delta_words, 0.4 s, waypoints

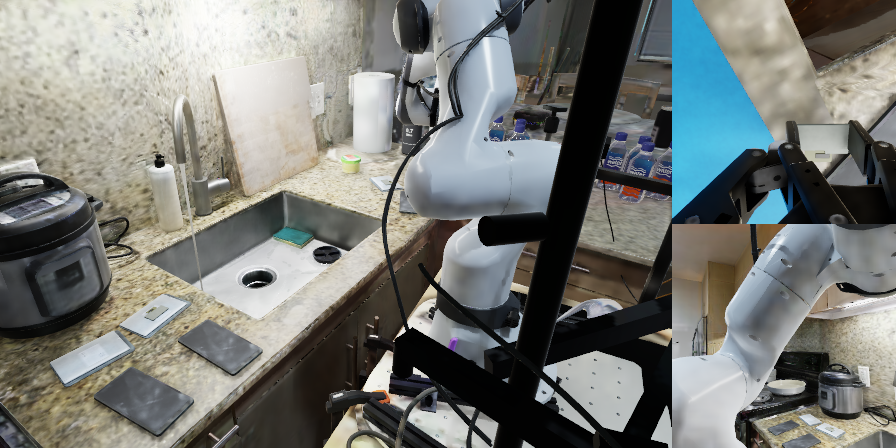R 310 547 1240, -1 100 -4, -88 -3 -48, 41. Camera 577, 0 47 88, 100 0 0

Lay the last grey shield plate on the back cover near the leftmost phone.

R left 92 up 35 near 108 tipaway 2 cw 26 tipright 1 close 15
